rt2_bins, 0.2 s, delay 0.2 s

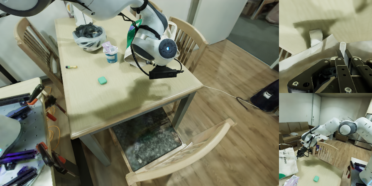R 768 106 65, 32 60 -73, -91 41 -6, 9. Camera 361 -421 590, 31 55 -78, 87 -49 0

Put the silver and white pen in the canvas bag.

0 134 141 126 135 123 129 254
